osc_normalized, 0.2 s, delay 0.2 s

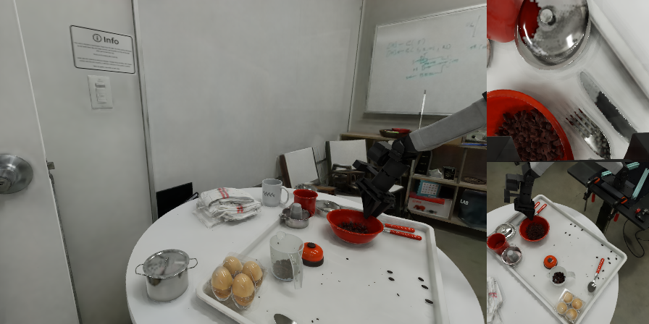R 477 -205 61, 45 9 -89, -42 -86 -30, 34. Camera 347 613 424, 61 -75 -25, -77 -64 1

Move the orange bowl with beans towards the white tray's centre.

[0.002, 0.003, -0.001, -0.002, -0.003, -0.001, 0.07]
